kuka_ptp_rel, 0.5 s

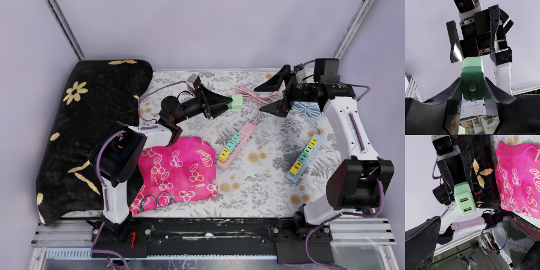R joints -3 88 82 -42 -56 51, 349 -161 303, 41 81 -41, -23 -34 -91, 78. L joints -31 111 60 69 38 -103, 353 -59 282, 32 -92 22, -6 21 98, 27. Camera -178 19 964, 51 1 -86, 0 -100 -1

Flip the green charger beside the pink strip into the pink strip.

R: PTP_REL {A1 3.78, A2 -0.09, A3 -8.52, A4 15.71, A5 2.75, A6 8.55}
R: GRIP(77.9)
L: PTP_REL {A1 -0.09, A2 0.17, A3 0.01, A4 0.61, A5 -0.36, A6 -0.65}
L: GRIP(12.6)
